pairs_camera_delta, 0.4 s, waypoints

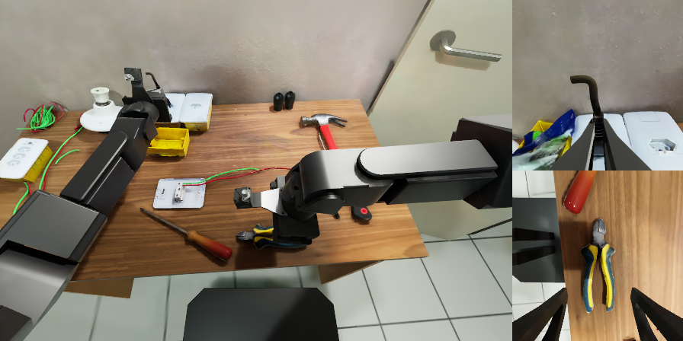R 42 102 443, -28 53 80, -1 -84 55, 63. L -262 -211 617, 4 -73 68, 100 4 -1, 8. Base. Camera 525, 0 -53 -85

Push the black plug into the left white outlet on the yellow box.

R: position x=+0 y=+0 z=+0 rotation rx=-0.1 ry=-0.1 rz=+0.0 grip=+1 | L: position x=+0 y=+1 z=+9 rotation rx=-0.4 ry=+0.3 rz=-0.3 grip=-8 | base forward=+0 left=+0 turn_left=+0.0
